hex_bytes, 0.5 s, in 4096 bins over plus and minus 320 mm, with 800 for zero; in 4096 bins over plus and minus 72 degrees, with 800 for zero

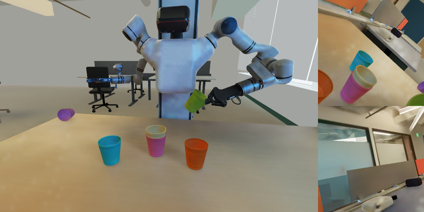R -443 111 971, -86 -2 -51, -50 17 85, 63. L 193 150 587, -94 34 -7, -28 -61 74, 2. Camera 341, 0 28 96, 100 0 0

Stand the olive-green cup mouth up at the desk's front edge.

80080080080080080001169A6834BBAD49F1679FFF
